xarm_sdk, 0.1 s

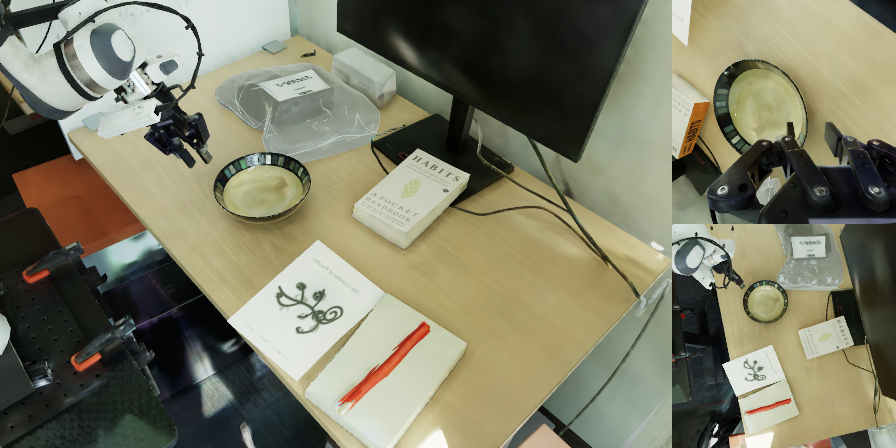R 489 133 122, 27 -36 -89, -52 72 -45, 39. Camera 137 -711 861, 44 52 -73, 77 -64 0
arm.set_servo_cartesian([489.2, 132.8, 122.0, -153.4, 0.3, -143.9])
arm.set_gripper_position(377)

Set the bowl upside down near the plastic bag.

arm.set_servo_cartesian([504.1, 145.4, 115.5, -151.2, -0.2, -142.9])
arm.set_gripper_position(383)
